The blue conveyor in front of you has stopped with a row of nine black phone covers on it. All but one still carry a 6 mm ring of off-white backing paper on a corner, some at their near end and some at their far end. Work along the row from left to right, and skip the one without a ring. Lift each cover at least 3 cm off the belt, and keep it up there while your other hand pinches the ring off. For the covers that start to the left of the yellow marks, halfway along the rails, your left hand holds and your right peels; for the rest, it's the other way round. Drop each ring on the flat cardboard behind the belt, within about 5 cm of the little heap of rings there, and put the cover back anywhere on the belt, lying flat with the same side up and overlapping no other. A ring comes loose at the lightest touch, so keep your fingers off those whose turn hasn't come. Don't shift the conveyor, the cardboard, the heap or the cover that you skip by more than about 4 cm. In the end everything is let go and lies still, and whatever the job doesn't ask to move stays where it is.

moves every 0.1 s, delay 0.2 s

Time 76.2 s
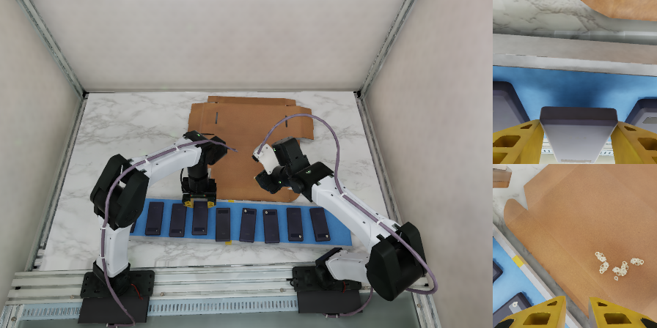C559 R522709360458580543571500571035 L475732343500595468600501502045

R494508458499530500509 L500512500
R495509449499542500505 L500513499
R501511448499551500500 L500512499
R506513450500557499500 L500508500
R510512455501559498500 L499505499
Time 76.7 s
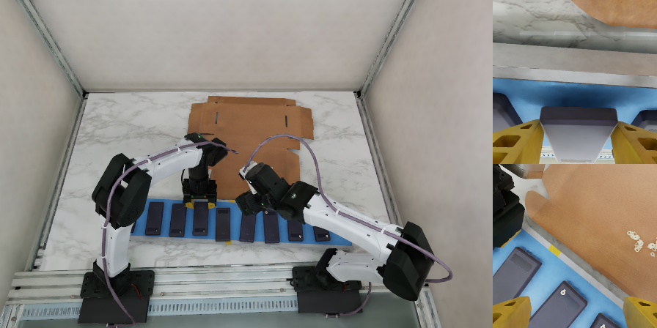C559 R512712343467582547582501557063 L475735343500595468600501502045

R512509467503555499500 L499503499500499500515
R513508473505548500500 L498503498500499500515
R518512486506536500500 L498495498500499500514
R520515497506524499500 L498488498
R519513504506514498500 L498473499
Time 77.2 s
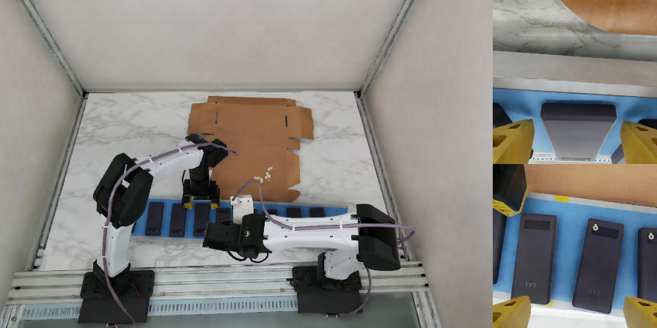C559 R507720322498585553600500503063 L476736343500595468600501502059

R518514505505508496500 L499459499
R517512505504505495500 L498447504502496499500
R513508505504503496500 L495442507504492499500
R510504505504502497500 L488447515508483498460
R510504505504501496500 L484453522511475497460
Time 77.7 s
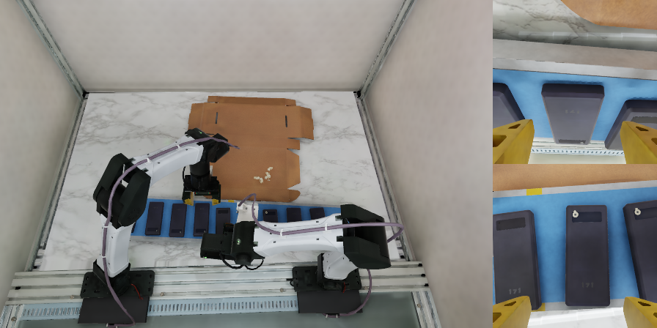C559 R509723322504584554600502491063 L477728345501595469600500504059

R510504505504501496500 L480463534515465496476
R510504505504500496500 L480470543519459495495
R509503504504500496500 L483476550522457494500
R505501503503500497500 L483480553524456494500
R502500502 L485482553524459495500
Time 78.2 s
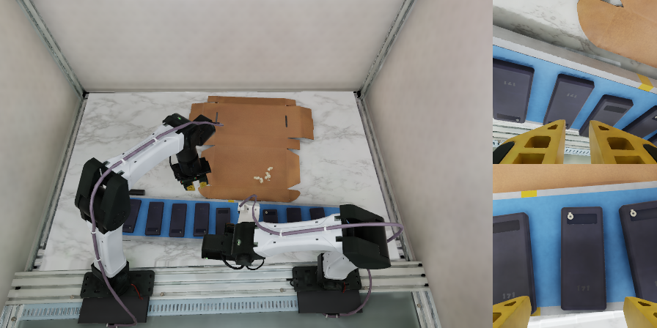C559 R511724323506583556600500490063 L472718356514598485591493542016

R502500501 L486482551523462496500
L489482542520471497500
L490482534517479497500
L491483524514486498500
L491483518512491499500
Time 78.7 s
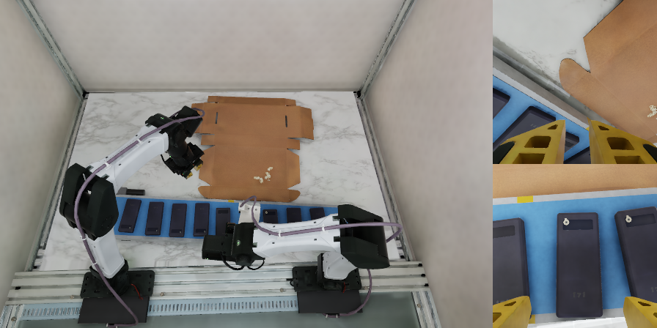C559 R511724323506582557600499490063 L469717368518598508567482571016

L492483515510494500500
L492483514510496500500
L492483513509497500500
L492483512509497500500
L493485510508498500500
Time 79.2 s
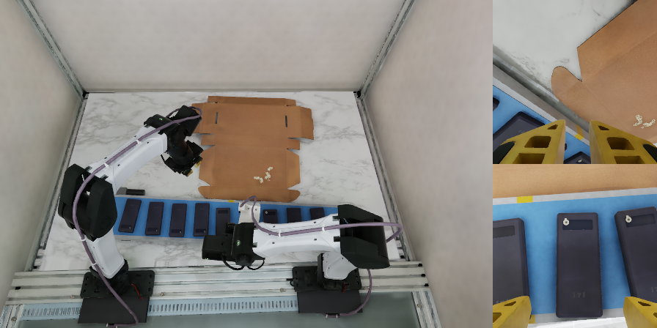C559 R512724323507582557600499490063 L469717370518598512563480575016

L496489507506498500500
L498496504
L499501502
L500503500
L500503500
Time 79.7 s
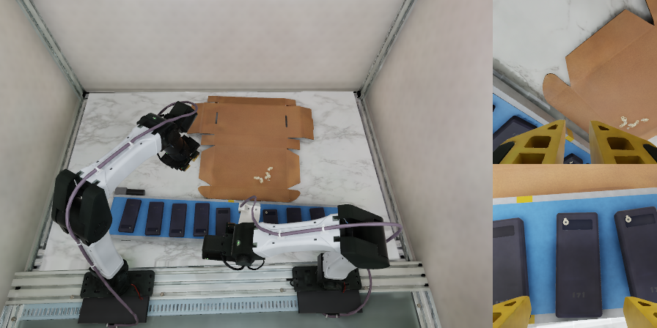C559 R512724323507582557600499490063 L467712373518596520562473574016

L500503499
L500502499
L500502499
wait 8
R500502498
R499505497
R499511495499499501500
R498515493
R496518494
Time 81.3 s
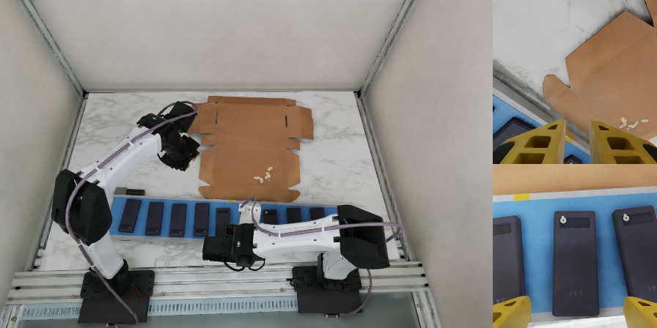C559 R512725323507582557600497491063 L467712373518596520561473574016

R491517496500500504500
R489516499499501505500
R488514499499501505500
R488513500499501506500
R489515500499501505500
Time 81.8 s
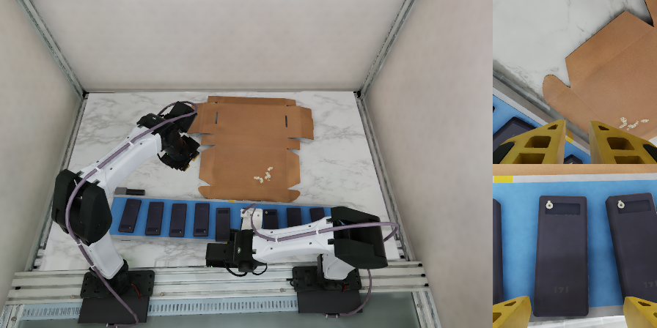C559 R515730321509581557600494492063 L467712373518596520561473574016

R489514500499500505500
R489513500499500505500
R489509500499500505500
R489507500499500504500
R489506500499500504500
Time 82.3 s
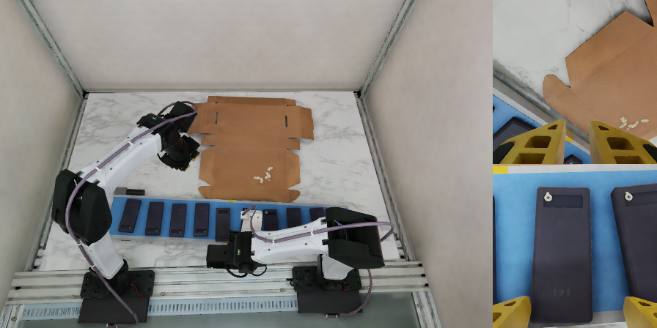C559 R515733321509581557600495492063 L467712373518596520561473574016

R489506500499500504500
R489506500499500504500
R489506500499500504500
R489506500499500504500
R489506500499500504500
R489502500499500504500
R490497500499500504500
R493487500500500503500
R493480500
R491480500
